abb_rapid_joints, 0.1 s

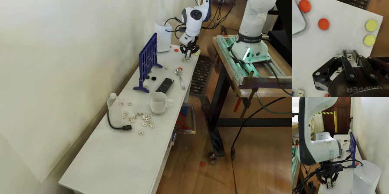R joints -20 39 -15 -139 -129 173 12, 275 -197 18, -2 -26 -97, -100 5 1, 26. Camera 566 1070 825, 1 -72 -69, -100 0 -1
MoveAbsJ [-19.6,38.9,-14.5,-139.2,-128.9,173.1,11.8], vmax, fine, tool0;
g_MoveTo 25.6;

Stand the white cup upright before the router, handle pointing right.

MoveAbsJ [-10.8,35.5,-21.5,-142.5,-118.7,177.3,8.0], vmax, fine, tool0;
g_MoveTo 25.7;
